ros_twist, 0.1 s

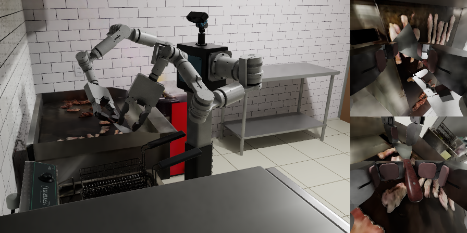R 614 -6 421, 9 84 -53, 89 17 43, 0. L 564 82 427, 44 -22 -87, 78 -40 49, 68. Base. Camera 1293 1547 1069, -54 -77 -34, -82 58 0

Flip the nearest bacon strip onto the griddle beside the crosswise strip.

right_twist: {linear: {x: 0.000, y: 0.000, z: 0.000}, angular: {x: 0.00, y: 0.00, z: 0.00}}
right_gripper: {position: 0.000}
left_twist: {linear: {x: 0.000, y: 0.000, z: 0.000}, angular: {x: 0.00, y: 0.00, z: 0.00}}
left_gripper: {position: 0.071}
cmd_vel: {linear: {x: 0.000, y: 0.000}, angular: {z: 0.00}}
